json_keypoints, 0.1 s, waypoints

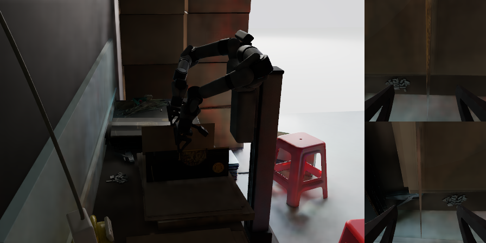R 358 41 228, 25 3 -97, -7 100 1, 70. L 346 303 207, 25 0 -97, -4 100 -1, 71. Camera 485 1799 872, -10 -93 -34, -99 10 0
{"right": {"points": [327.4, 37.7, 343.6, 360.8, -4.0, 227.1, 354.8, 86.3, 228.1]}, "left": {"points": [315.3, 302.8, 323.3, 343.9, 348.2, 206.7, 347.7, 257.3, 207.8]}}

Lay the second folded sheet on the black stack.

{"right": {"points": [310.5, 33.8, 340.9, 345.7, -11.0, 225.8, 340.4, 80.7, 225.1]}, "left": {"points": [296.5, 307.8, 323.0, 325.0, 354.6, 206.8, 329.7, 263.2, 207.2]}}
